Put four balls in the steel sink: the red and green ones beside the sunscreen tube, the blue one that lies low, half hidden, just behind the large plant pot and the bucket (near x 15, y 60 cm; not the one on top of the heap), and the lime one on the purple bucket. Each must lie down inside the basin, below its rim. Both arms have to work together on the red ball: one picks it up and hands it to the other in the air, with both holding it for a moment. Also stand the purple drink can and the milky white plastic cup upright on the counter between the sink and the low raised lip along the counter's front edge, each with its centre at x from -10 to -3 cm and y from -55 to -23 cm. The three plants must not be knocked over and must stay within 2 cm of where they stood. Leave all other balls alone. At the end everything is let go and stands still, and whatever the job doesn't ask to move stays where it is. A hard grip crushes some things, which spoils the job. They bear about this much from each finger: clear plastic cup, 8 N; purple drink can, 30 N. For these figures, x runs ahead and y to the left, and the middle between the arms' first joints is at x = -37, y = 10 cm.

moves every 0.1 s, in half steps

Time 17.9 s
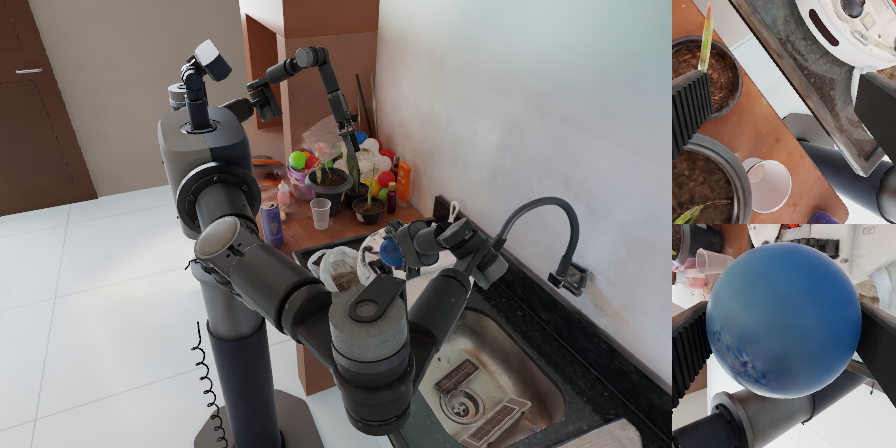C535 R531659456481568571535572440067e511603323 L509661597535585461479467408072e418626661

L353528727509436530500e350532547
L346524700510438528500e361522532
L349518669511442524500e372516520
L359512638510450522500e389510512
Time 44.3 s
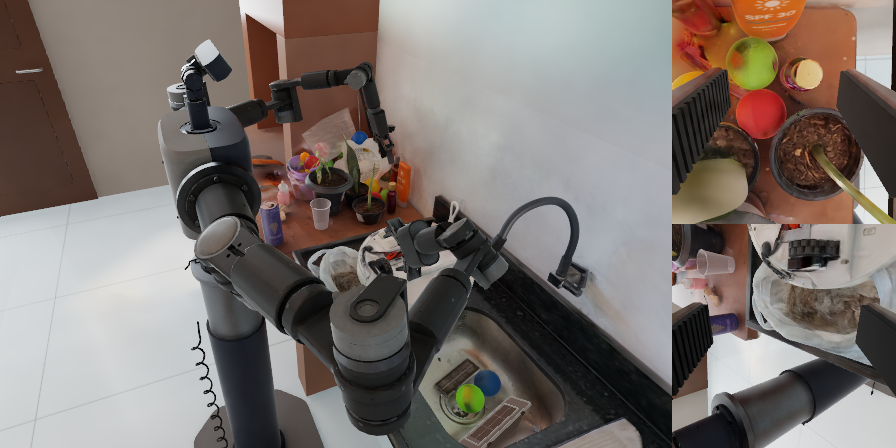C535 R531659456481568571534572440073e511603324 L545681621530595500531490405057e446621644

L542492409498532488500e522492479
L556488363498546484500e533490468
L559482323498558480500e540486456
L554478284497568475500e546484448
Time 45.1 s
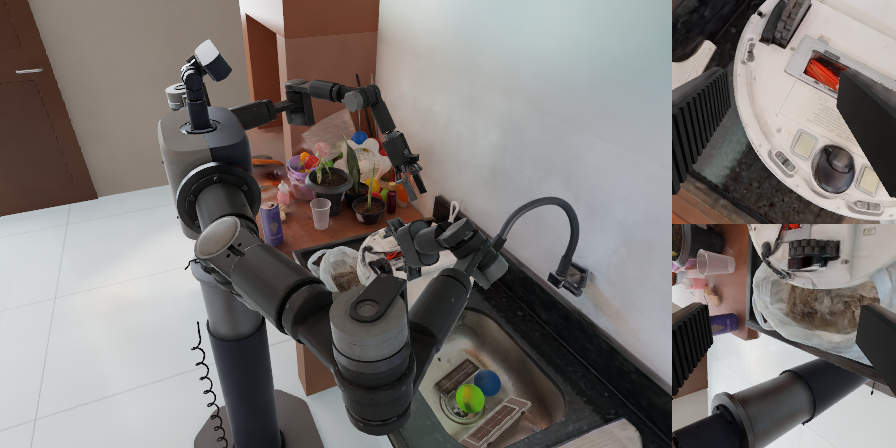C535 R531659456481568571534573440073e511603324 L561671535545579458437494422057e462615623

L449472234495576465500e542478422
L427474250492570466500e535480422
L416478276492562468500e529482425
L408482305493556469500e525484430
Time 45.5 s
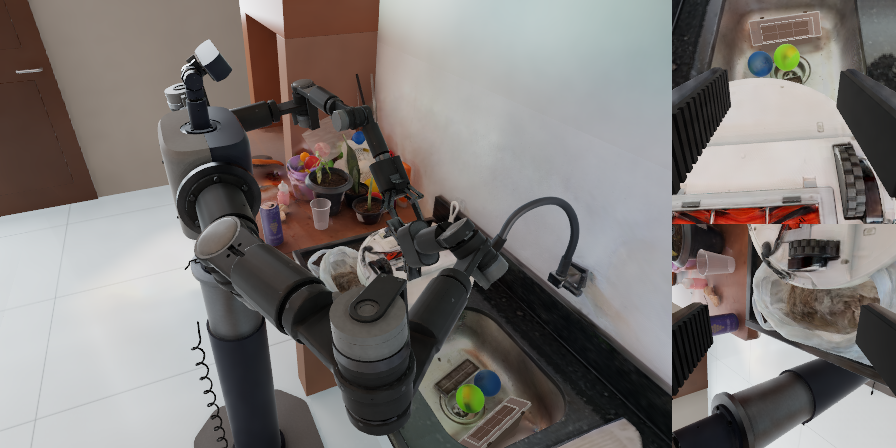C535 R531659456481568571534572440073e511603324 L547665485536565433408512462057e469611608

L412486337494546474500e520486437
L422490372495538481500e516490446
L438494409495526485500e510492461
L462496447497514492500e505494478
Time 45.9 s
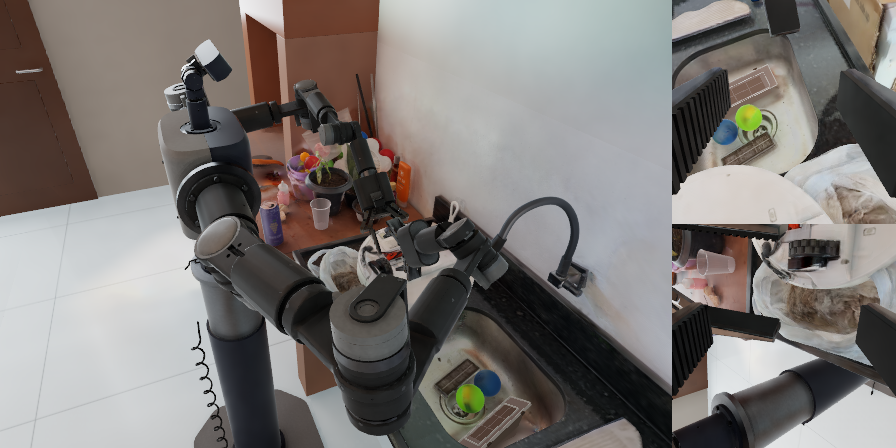C535 R531659456481568571534572440073e511603324 L532663460527558423404524484057e472609599

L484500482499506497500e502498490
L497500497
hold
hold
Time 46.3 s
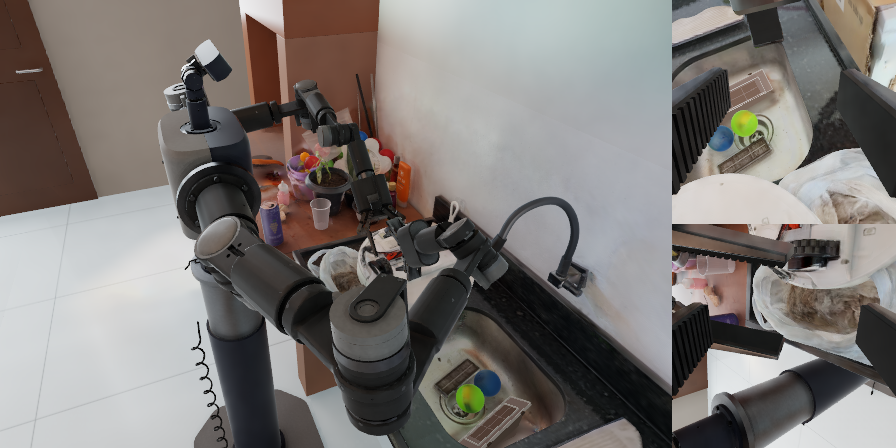C535 R531659456481568571534572440073e511603324 L531663459526557422404525486057e472609598

hold
hold
L500500500500500500518
L500500500500500500518
L502500501500500500514
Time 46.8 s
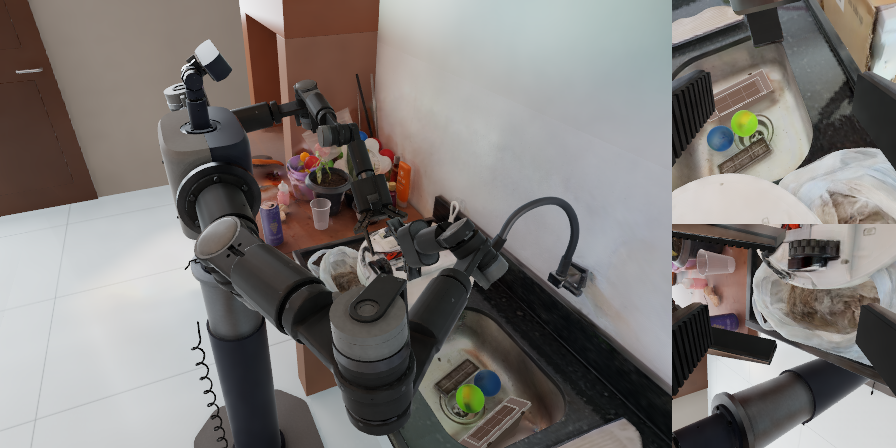C535 R531659456481568571534572440073e511603324 L531663459526557422404525486072e472609598

hold
hold
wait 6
L517500522501494503500e499500508
L563504587505480509500e490504539
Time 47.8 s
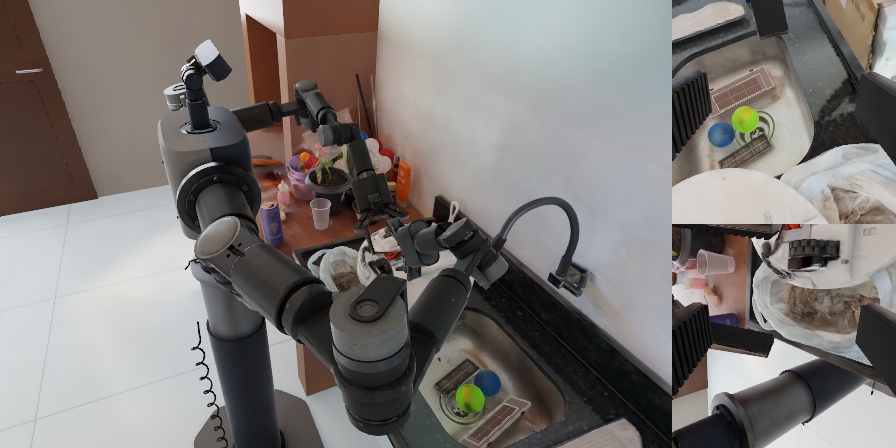C535 R531659456481568571535572440073e511603324 L534663463528559424404524483073e471609601

L616510679508460516500e476510577
L649518771510438524500e460516611
L594510685506458516500e471512575
L582516728505454519500e461514583
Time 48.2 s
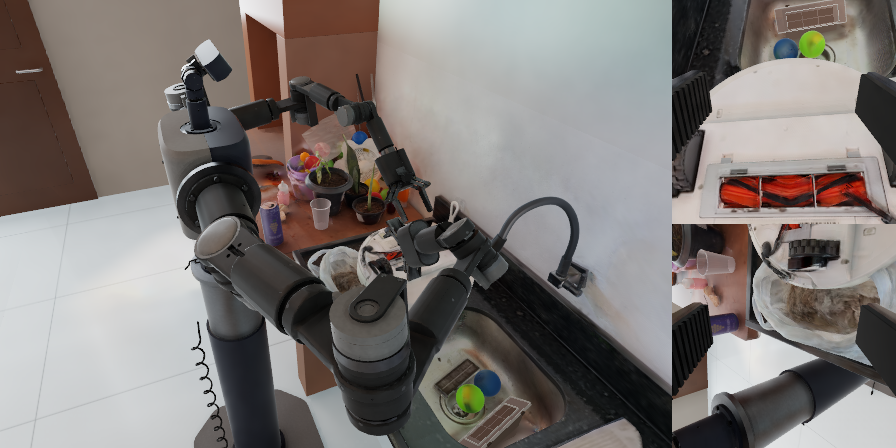C535 R531659456481568571535572440073e511603324 L557666507542568440413513453073e465611617

L581538849508428534500e433522619
L556524758504446521500e448516589
L516528765501446522500e438518585
L478548862502424536500e412524606
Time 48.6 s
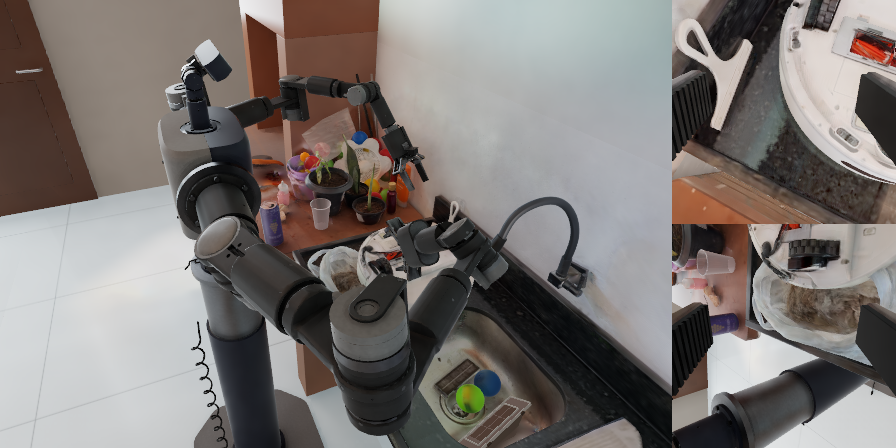C535 R531659456481568571535572440073e511603324 L564674569548580464441499419073e453615635

L483530757501446522500e434518574
L453530725500452522500e436516560
L412540765498440530500e422518567
L404536755497440527500e416518565
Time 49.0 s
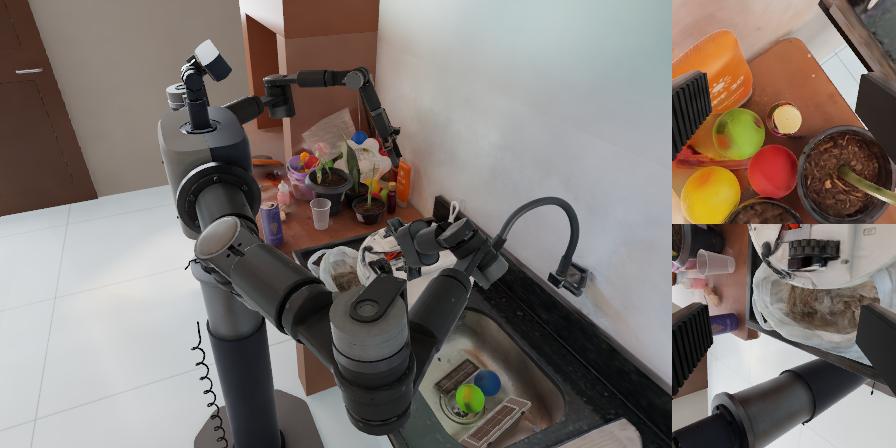C535 R531659456481568571535572440073e511603324 L551682623542589484480491402073e439618650

L433520650497464516500e448510537
L472508556500486506500e479504515
L495502513
hold
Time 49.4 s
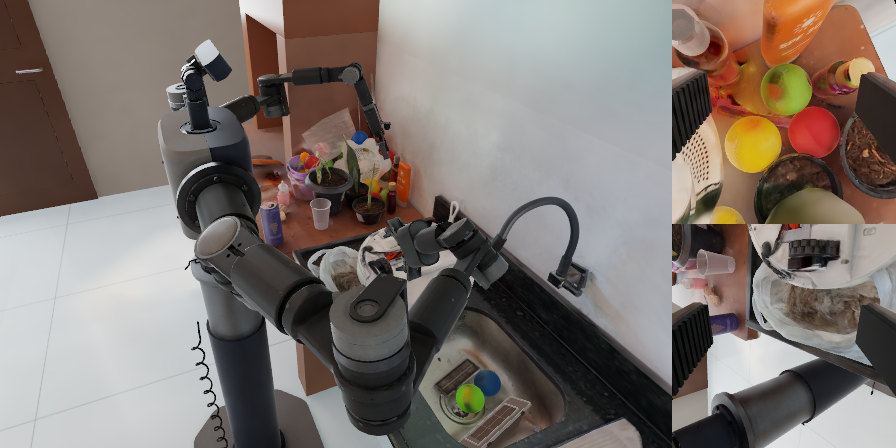C535 R531659456481568571535572440073e511603324 L545684636539591488492490401073e434620653

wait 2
L509568495503506503500e512520492
L517696485511520509500e538556471
L505732483514522513500e543566464
L490632487507510509500e522538479
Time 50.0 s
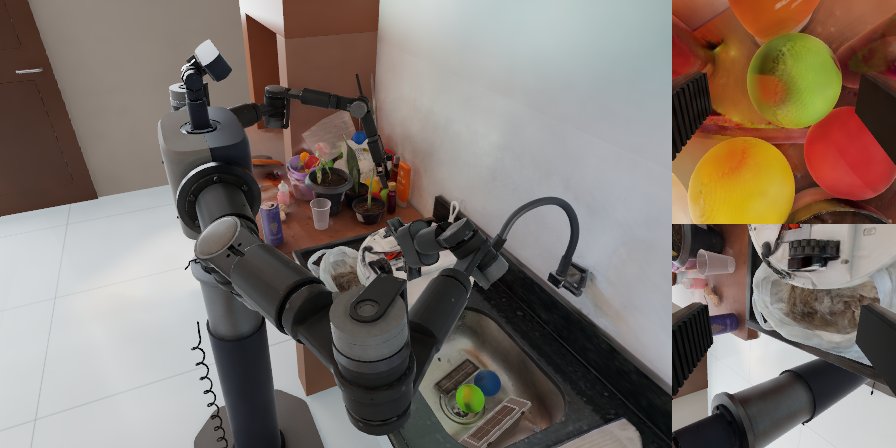C535 R531659456481568571535572440073e511603324 L547716633533594489481495402073e439628649

L493534495
hold
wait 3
L505508504
L508516506501498498500
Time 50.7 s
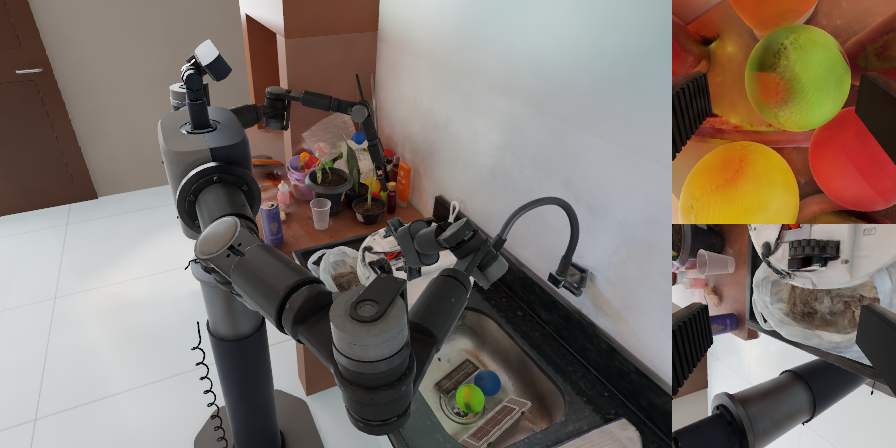C535 R531659456481568571535572440073e511603324 L548718634533594490481496402073e440629649

L506524500
L500528494
L499526491499500502500
L502524490498500504500
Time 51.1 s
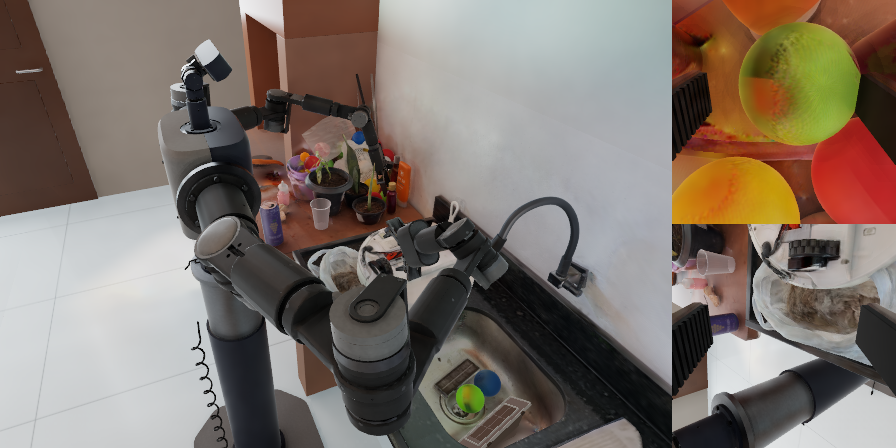C535 R531659456481568571535572440073e511603324 L549722633533594490482496402073e441631647

L502522490498500504500
L502520490500500504500
L500516494
L503514493498500504500
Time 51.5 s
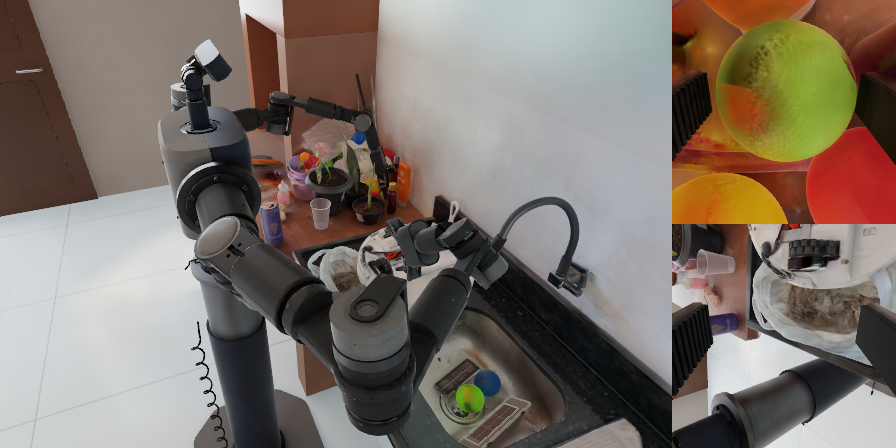C535 R531659456481568571535572440073e511603324 L549726632531595490482495402073e443633645

L502508496499500502495
L501504498500500500495
L498502499500500500495
L498500499500500500492
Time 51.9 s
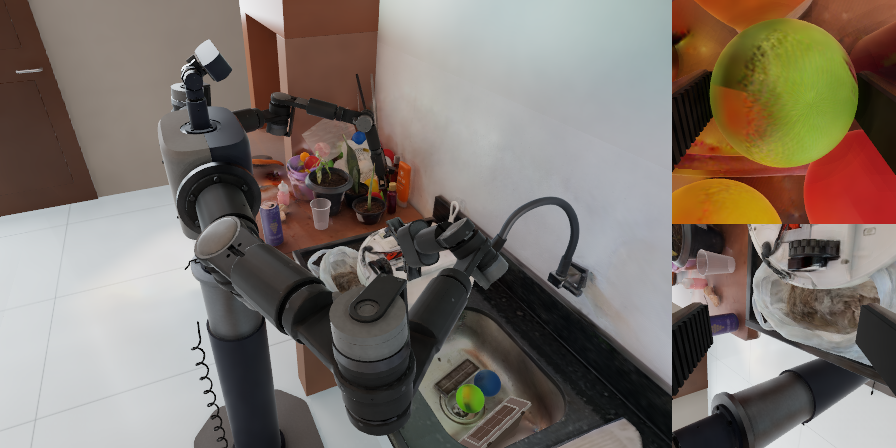C535 R531659456481568571535572440073e511603324 L549727631530595489482495402068e444633644

L500500500500500500492
L500500500500500500492
L500500500500500500495
L500500500500500500495
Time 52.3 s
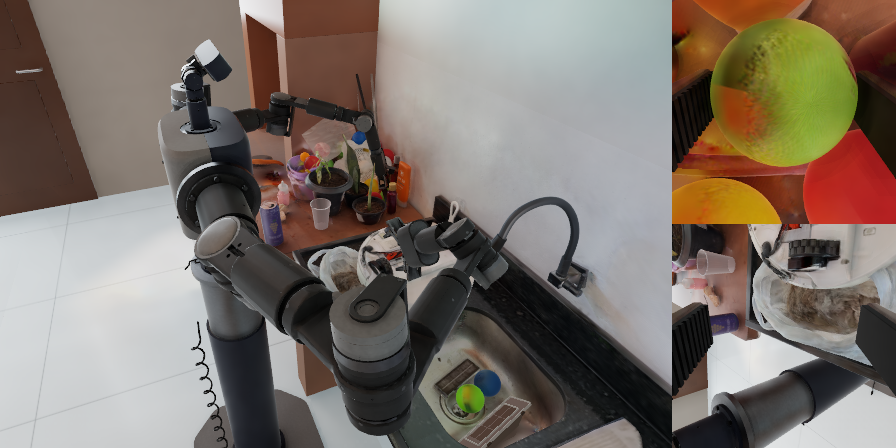C535 R531659456481568571535572440073e511603324 L549727631530595489482495402067e444633644

L500502500500500500506
hold
L498490504
L497480507502500496500
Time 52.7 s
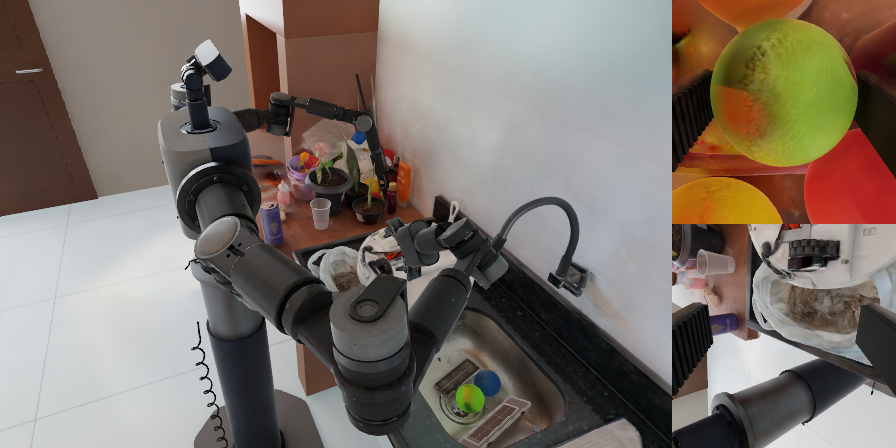C535 R531659456481568571535572440073e511603324 L549726631530595489482495402067e443633645

L498474510500500494500
L497472512500500494500
L497470512
L498470510
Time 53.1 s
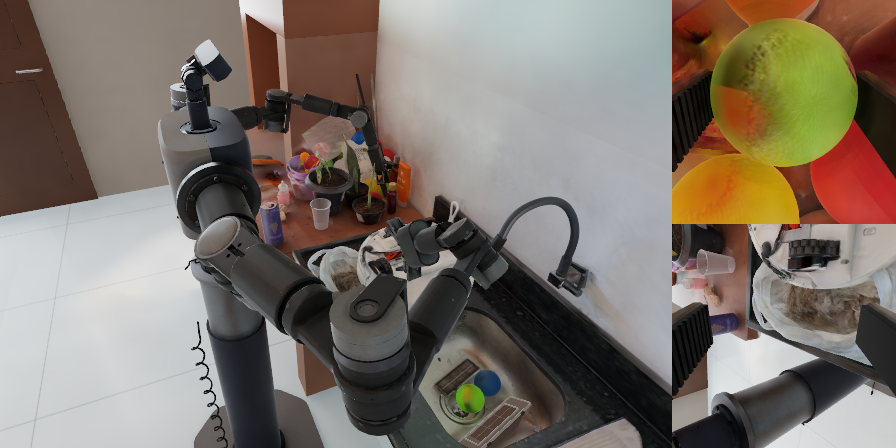C535 R531659456481568571535573440073e511603324 L548721633533594490482496402067e440631648

L501470509500502500500
L502470505
L500472504501502503500
L500472504
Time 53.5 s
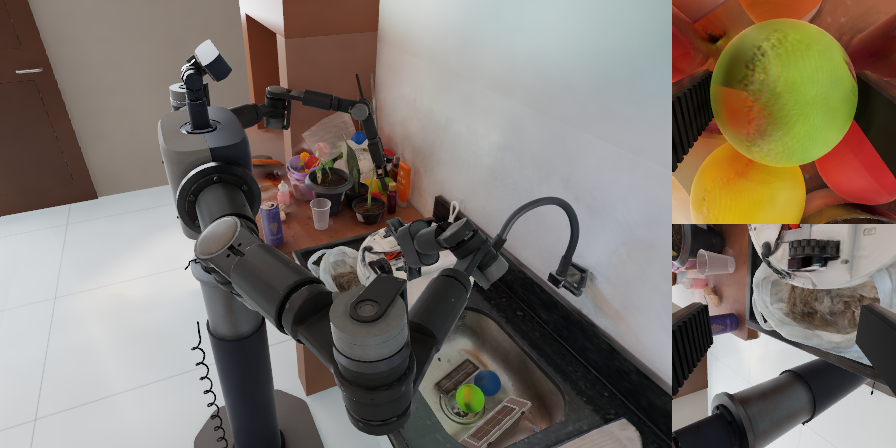C535 R531659456481568571535573440073e511603324 L547716635531594490481496402067e440628648

L503480503
L504492502
hold
hold
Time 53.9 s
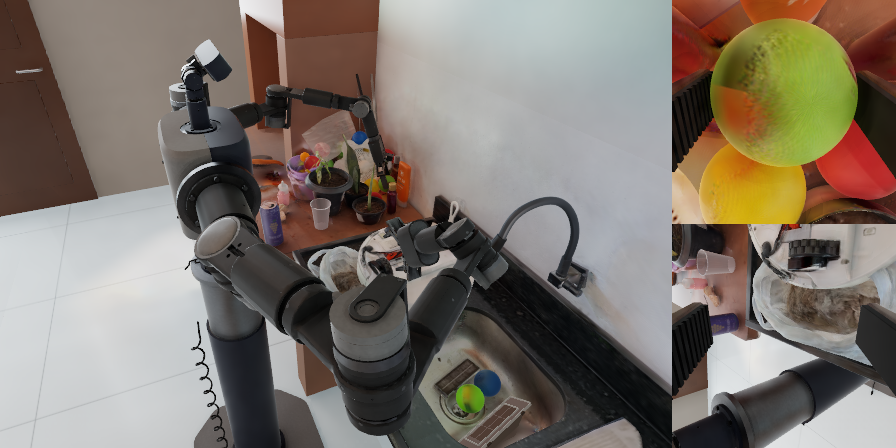C535 R531659456481568571535573440073e511603324 L548714635532594490481496402067e440627649

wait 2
L495446491483486499500e486486513
L483340473450462496500e454464537
L483308473444460494500e444460541
L493390495474480495500e469478522
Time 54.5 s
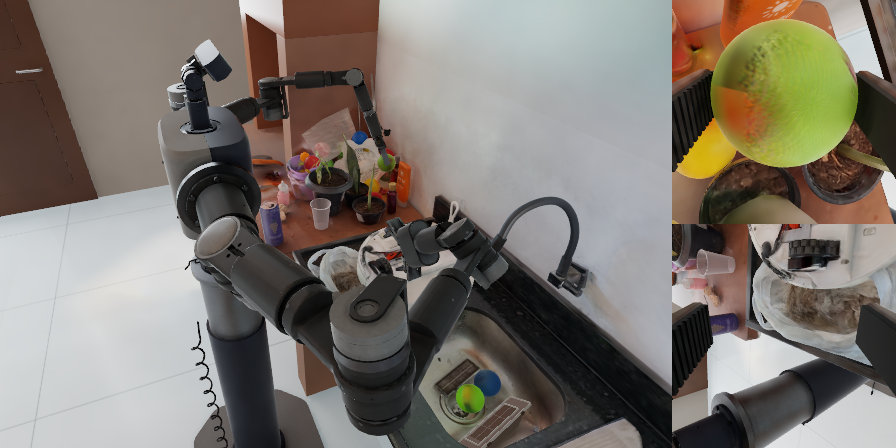C535 R531659456481568571535573440073e511603324 L545688630538588471500468405067e433622654

L499472502494496498500
hold
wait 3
L515496476502506496500e509498493
L551484411506524485500e536492476
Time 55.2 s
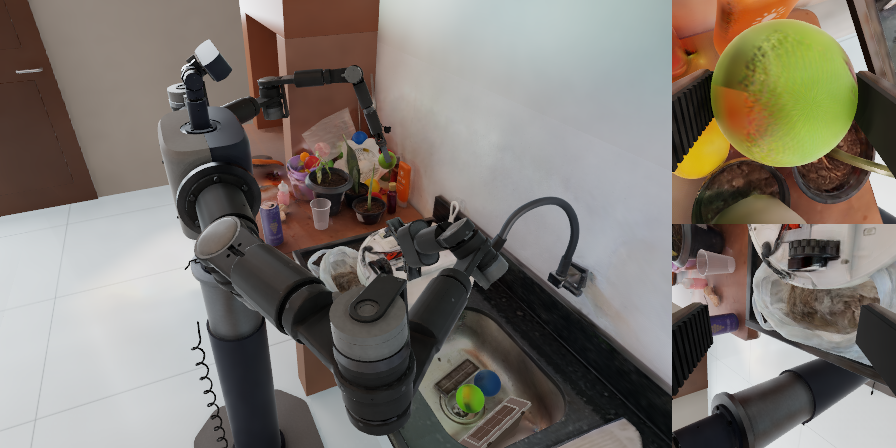C535 R531659456481568571535573440073e511603324 L547686626539587470497468405067e435621653

L588468316512546472500e568486451
L602454222514564462500e596478421
L557470307508542475500e562484446
L537466268507550473500e565482432
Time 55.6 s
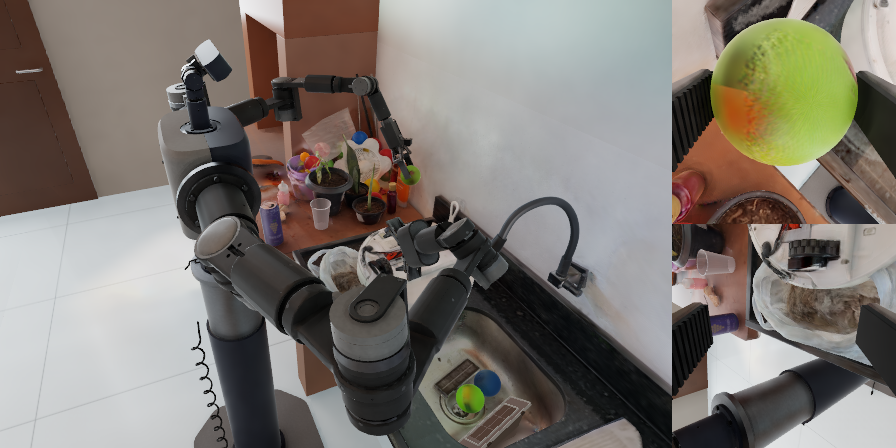C535 R531659456481568571535573440073e511603324 L564678582545580461457481412067e449618640

L529446152509576454500e591474393
L504464239506554470500e565480417
L463472237505556472500e557480411
L424458149502576455500e569476377
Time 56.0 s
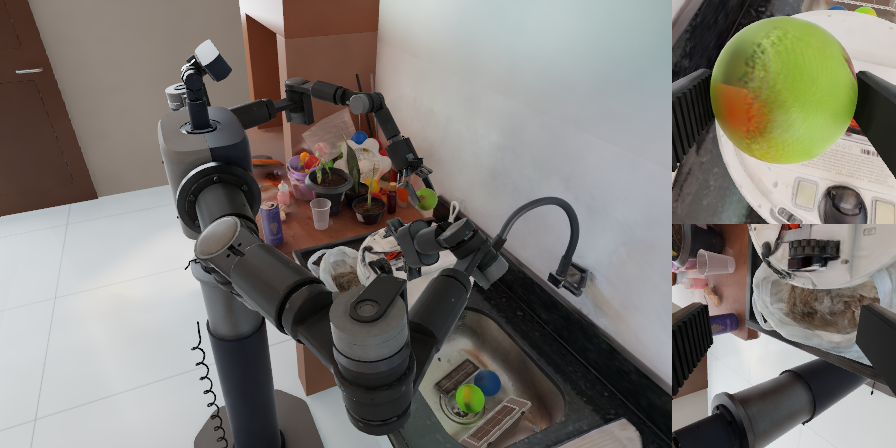C535 R531659456481568571535573440073e511603324 L563669521544568442420502440067e462614623

L426476248501552472500e546484411
L403488288501548477500e536486415
L372480253498558469500e536482398
L349490265497556475500e531484396
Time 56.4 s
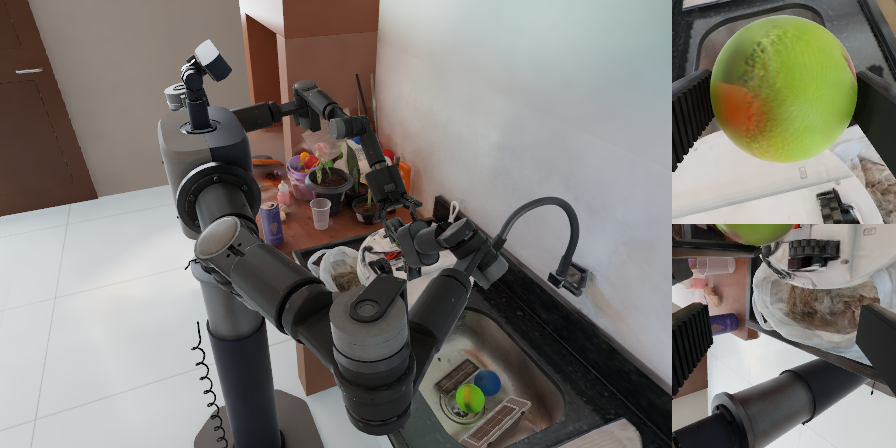C535 R531659456481568571535573440073e511603324 L540664469531559426405521476067e471610603

L401500365497534486500e516490435
L459502448500512496500e506496474
L490502492
hold
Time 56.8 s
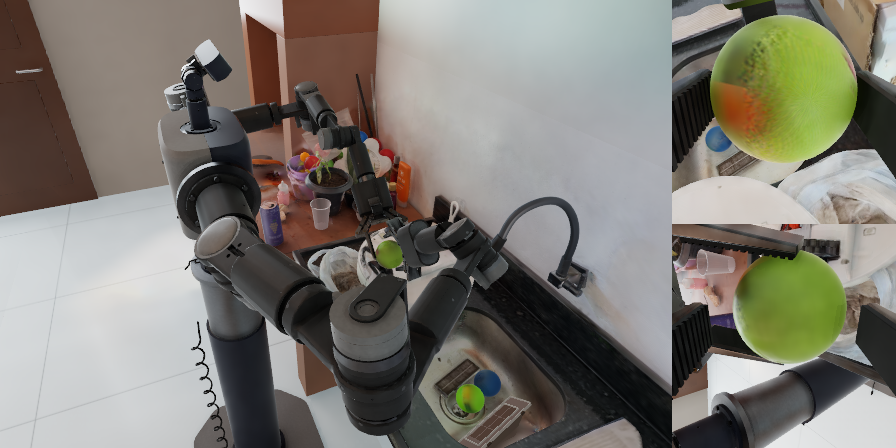C535 R531659456481568571535573440073e511603324 L531664458526558423404525486067e473609596

hold
hold
L505486489e500488489
L511464470e501460466
L511458463e500452459
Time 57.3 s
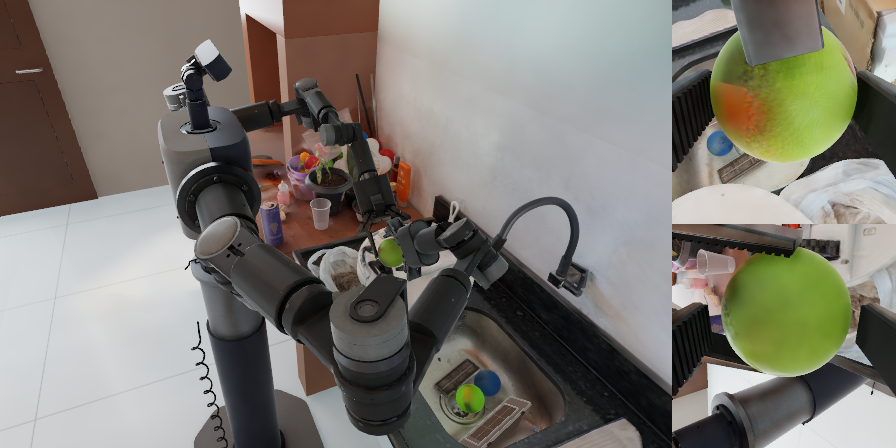C535 R531659456481568571535573440073e511603324 L532660454526558423404524485067e473606593

L506476481e499472476
L502494494
hold
hold
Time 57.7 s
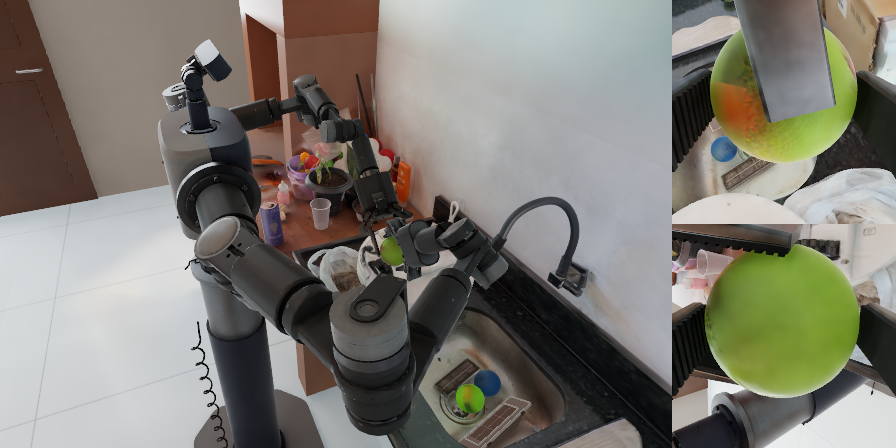C535 R531659456481568571535572440073e511603324 L533658453526558423404525486067e473603590

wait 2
R500500500500500500495
R500500500500502500495
R500500500500500500495
R500500500500500500492
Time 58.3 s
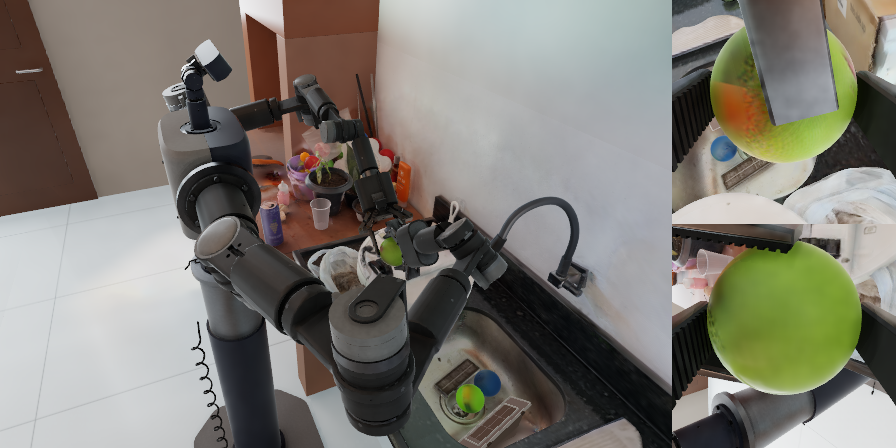C535 R531659456481568571534573440068e511603323 L533658453526558423404525486067e473603590

R500500500500500500492
R500500500500500500492
R500500500500500500495
R500500500500500500506
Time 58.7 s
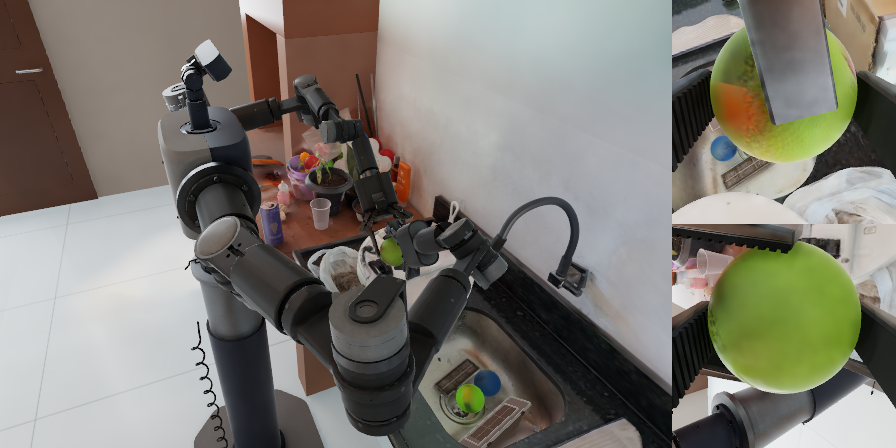C535 R531659456481568571534573440067e511603323 L533658453526558423404525486067e473603590

hold
hold
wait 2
L500500500500500500514
L500500500500500500508
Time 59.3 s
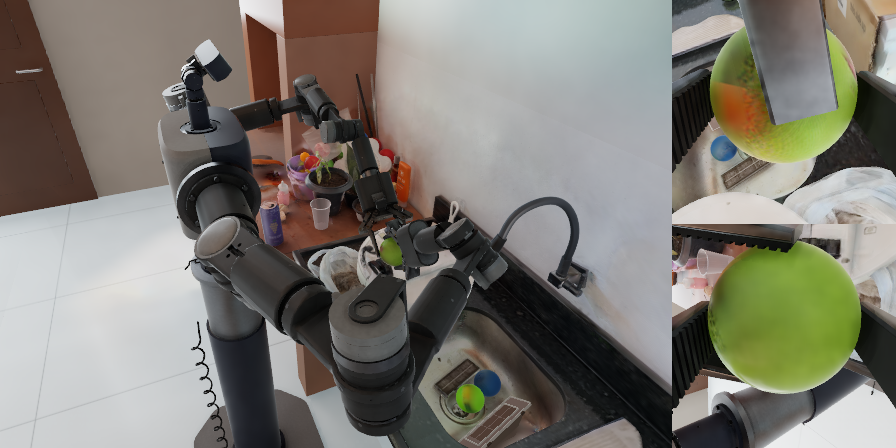C535 R531659456481568571534573440067e511603323 L533658453526558423404525486069e473603590

L500500500500500500507
hold
hold
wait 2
L496494509
